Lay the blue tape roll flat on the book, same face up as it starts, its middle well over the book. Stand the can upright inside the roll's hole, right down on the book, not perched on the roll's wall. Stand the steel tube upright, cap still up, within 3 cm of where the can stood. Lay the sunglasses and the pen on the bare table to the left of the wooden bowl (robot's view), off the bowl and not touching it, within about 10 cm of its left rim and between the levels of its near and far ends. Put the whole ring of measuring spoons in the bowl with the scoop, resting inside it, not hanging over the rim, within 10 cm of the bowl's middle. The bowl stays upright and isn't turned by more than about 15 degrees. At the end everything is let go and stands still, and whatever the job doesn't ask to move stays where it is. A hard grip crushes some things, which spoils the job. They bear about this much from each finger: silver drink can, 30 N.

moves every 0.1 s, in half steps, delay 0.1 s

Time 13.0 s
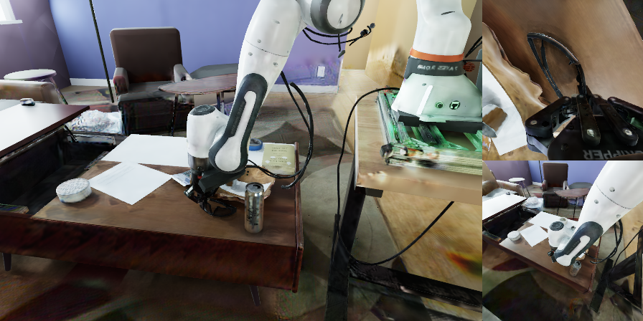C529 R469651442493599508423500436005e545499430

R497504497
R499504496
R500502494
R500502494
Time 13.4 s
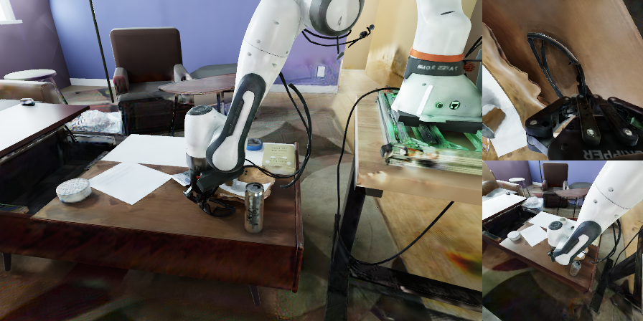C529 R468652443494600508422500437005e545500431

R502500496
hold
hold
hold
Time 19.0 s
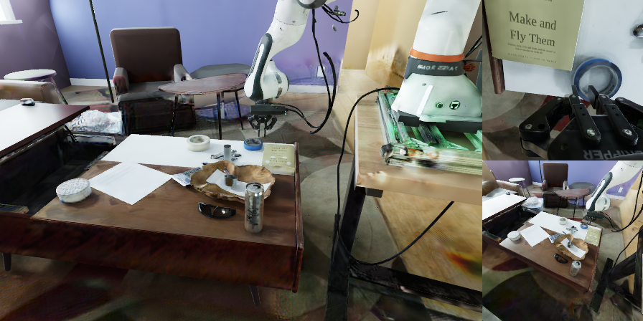C529 R524641565500600509400500502024e561488497

R503496500
R503496500
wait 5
R501516499499500501506
R501534501499500501506
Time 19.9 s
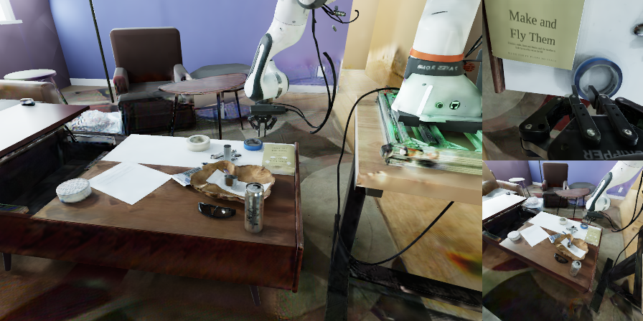C529 R524641565500600509400500502025e561489497

R501534501
R500544506
R495548507
R492548509
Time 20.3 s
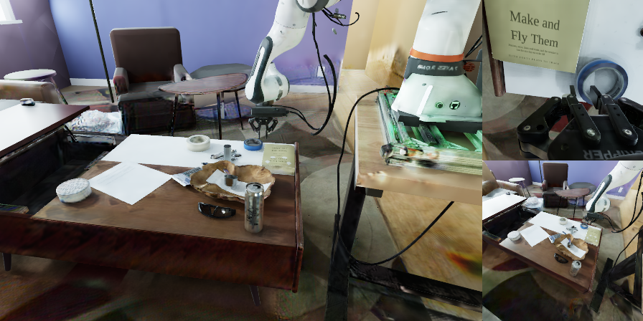C529 R525644565501600509400501502030e562491497

R491538508
R491536508
R491532508
R491532508
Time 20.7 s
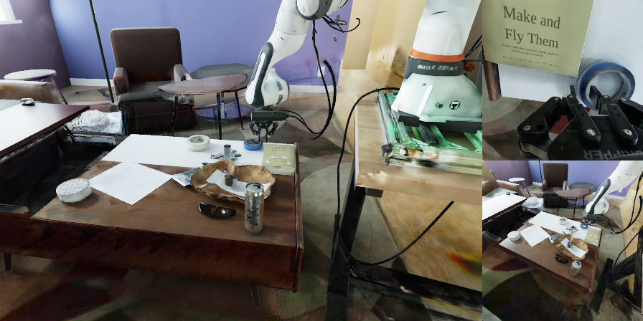C529 R525648565501600509400501501030e562496497

R491532508
R494532508
R494532508
R495526507
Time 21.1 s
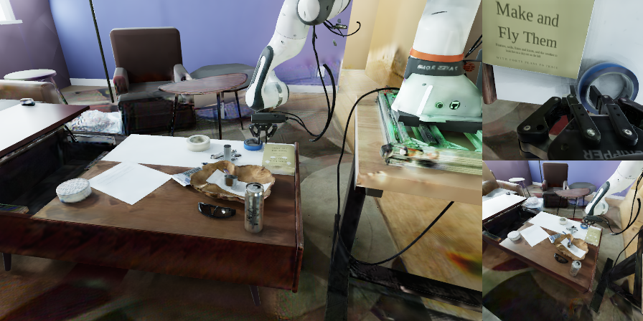C529 R525651566501600508400500501030e563499497

R494520505
R494514505
R494510505
R496510504
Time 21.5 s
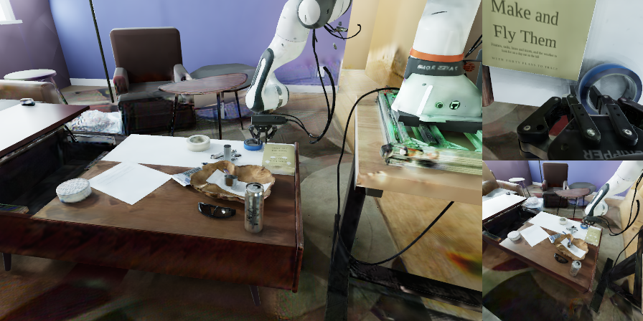C529 R525653566500600508400500501030e564501497

R496510504
R497510503
R499508501
R499506501
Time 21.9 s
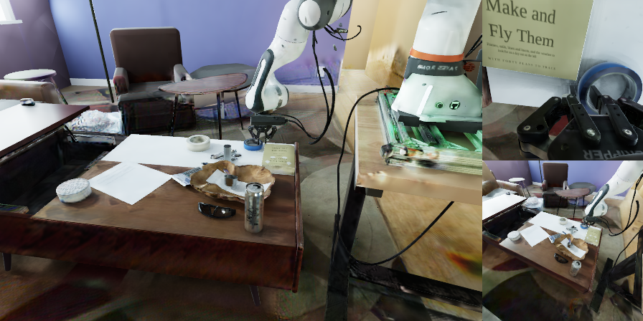C529 R524653566500600509400500502030e564502497

hold
hold
hold
hold
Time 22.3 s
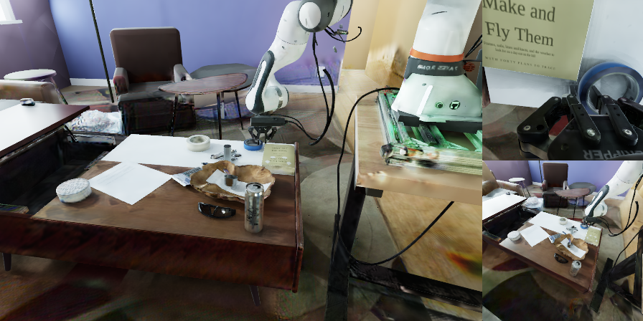C529 R524654567500600509400500502030e565504497

hold
hold
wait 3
R501496499499500499470
R501496499499500499470
